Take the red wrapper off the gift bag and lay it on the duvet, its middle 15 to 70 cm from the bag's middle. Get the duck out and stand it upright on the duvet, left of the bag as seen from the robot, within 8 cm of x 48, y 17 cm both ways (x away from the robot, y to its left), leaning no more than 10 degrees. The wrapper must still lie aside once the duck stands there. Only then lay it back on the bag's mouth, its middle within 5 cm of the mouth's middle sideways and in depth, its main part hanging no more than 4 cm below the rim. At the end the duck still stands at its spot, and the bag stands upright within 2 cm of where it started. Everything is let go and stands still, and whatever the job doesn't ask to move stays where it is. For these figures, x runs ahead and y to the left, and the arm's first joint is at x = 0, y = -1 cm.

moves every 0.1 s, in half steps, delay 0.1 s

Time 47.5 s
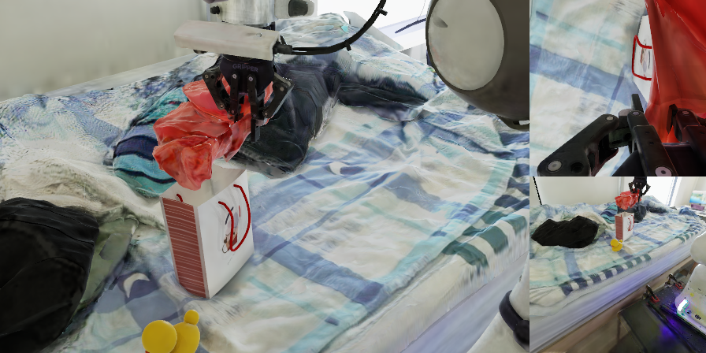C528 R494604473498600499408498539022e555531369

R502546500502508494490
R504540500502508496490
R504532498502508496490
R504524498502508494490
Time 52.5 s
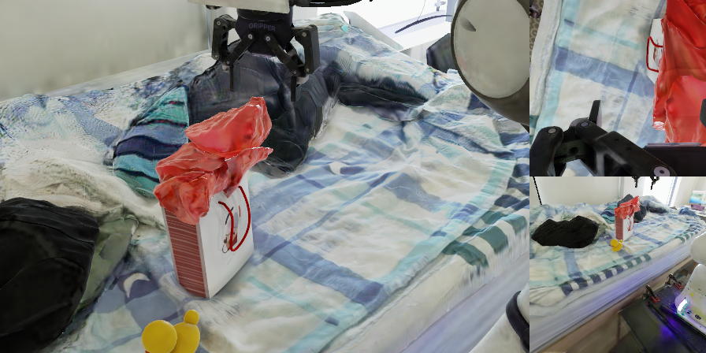C528 R501587467500600500409500542088e558530362

hold
hold
hold
hold
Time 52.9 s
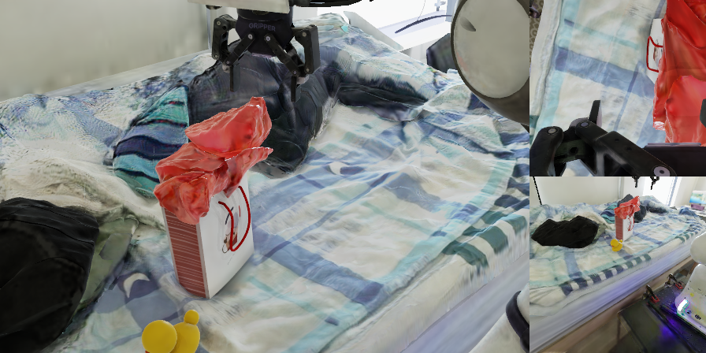C528 R501587467500600500409500542088e558530362

hold
hold
hold
hold
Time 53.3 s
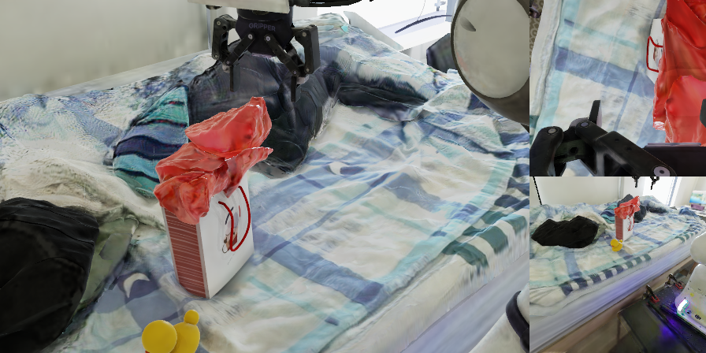C528 R501587467500600500409500542088e558530362

done
